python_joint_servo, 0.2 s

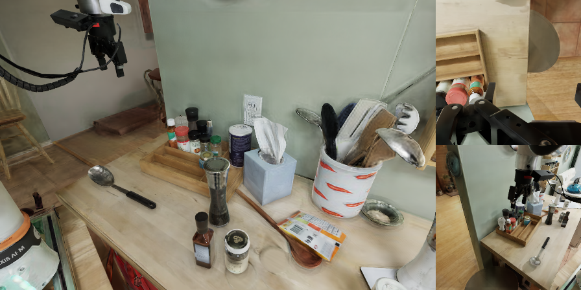R joints 12 -27 12 -127 13 105 5, 378 228 347, 0 13 -99, -23 96 13, 88. Camera 179 -553 500, 54 67 -51, 77 -64 -3
arm.servo_j([0.206, -0.465, 0.218, -2.219, 0.233, 1.834, 0.094])
arm.gripper.move(0.088)

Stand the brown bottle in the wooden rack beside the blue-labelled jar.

arm.servo_j([0.195, -0.460, 0.191, -2.221, 0.217, 1.839, 0.054])
